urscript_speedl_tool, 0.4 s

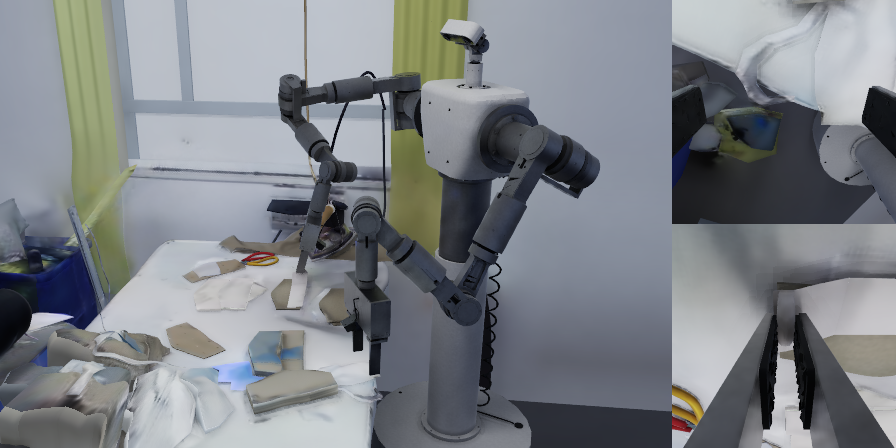R -106 828 1880, -26 97 0, -2 -1 -100, 8. L 66 785 1296, 1 100 0, -31 1 95, 94. Camera 872, 0 34 94, 100 0 0

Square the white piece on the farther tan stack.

speedl(in_tool([-0.001, -0.003, 0.002, 0.00, 0.00, 0.00]), a=5) # right
rq_move(255) # right
speedl(in_tool([0.000, 0.000, 0.000, 0.00, 0.00, 0.00]), a=5) # left
rq_move(1) # left
